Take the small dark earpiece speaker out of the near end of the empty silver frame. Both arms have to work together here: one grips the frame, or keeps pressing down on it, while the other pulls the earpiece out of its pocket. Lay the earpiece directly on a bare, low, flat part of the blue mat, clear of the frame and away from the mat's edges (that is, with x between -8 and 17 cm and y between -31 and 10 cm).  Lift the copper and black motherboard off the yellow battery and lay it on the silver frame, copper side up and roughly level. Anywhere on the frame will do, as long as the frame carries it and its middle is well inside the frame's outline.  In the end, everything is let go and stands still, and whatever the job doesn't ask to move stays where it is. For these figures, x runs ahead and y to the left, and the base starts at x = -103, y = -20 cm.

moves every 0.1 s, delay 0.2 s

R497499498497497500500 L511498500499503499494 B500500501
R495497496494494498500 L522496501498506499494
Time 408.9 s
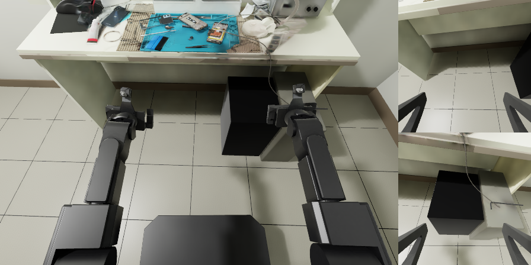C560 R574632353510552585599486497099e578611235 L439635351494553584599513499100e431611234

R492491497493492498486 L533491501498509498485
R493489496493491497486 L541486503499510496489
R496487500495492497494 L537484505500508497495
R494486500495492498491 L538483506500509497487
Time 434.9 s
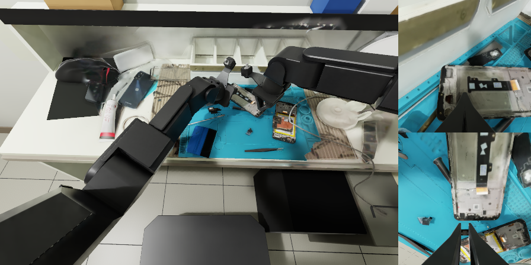C560 R555622339498600501571501570009e615545294 L535627362563561548569485429000e455596279

R506504489 L497463498504501496500e487499501
R506505488e504494499 L485464495507503497500
R506506489e503492500 L476465495506501496500
R506503491 L476471490504501496500
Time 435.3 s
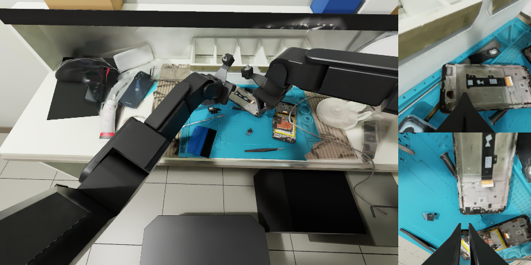C560 R555621336498600502571501570009e616544293 L532623361562563547570484430000e452596278

R505502493 L481471490504502496500
R505503492 L481470490505501497500
R506504491 L479469488506500497500
R506504492 L480471485506500497500
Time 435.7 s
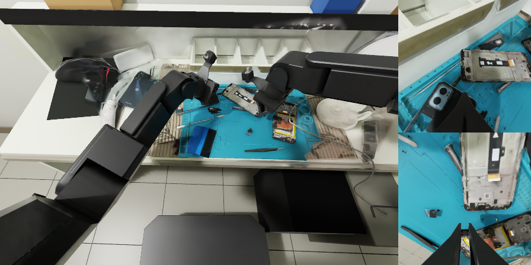C560 R555621334498600502571500571009e617542294 L518619357561564547570484430000e441597273

R506505491e502494500 L480473482506498500500
R505506491e501494501 L481472480507497501500
R506504492 L484471478508498501500
R505503493 L482473478508498502500
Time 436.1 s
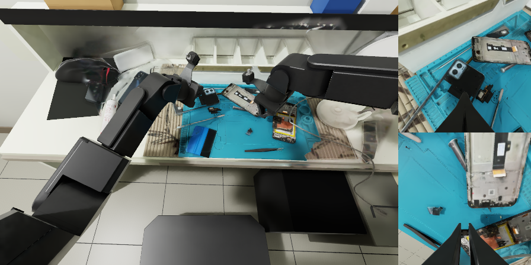C560 R555621332498600501571501571009e617541293 L506616351557565550573487433000e432599266

R506504491 L481473479508498502500
R506504492 L487474482507498501500
R505505492500497500500 L490475484507498501500
R505506491501494501500 L492475484507499500500
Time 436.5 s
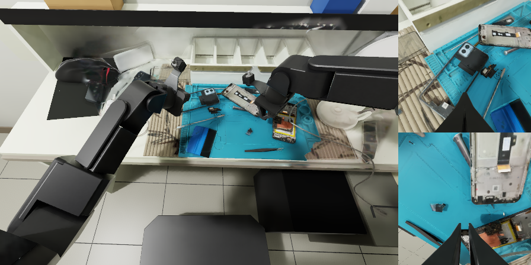C560 R555621330498600501571500571009e618540293 L494613343549567555578495437000e424600256

R505507488502490502500 L497479490506500499500
R505507487503487503500 L503482497506501499500
R504509486503487503500 L508482500505501498500
R505511487503488503500 L509483500505501497500
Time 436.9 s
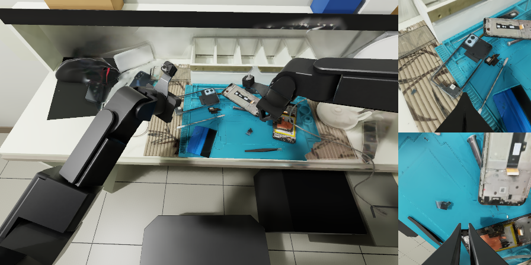C560 R554620328493600504562501578009e620540291 L489611338545568558580499440000e420600251

R505516488501492501500 L510483500505502497500
R506520489500496499500 L509484499504502497500
R505517491 L507487500503501497500
R506516494 L505492501
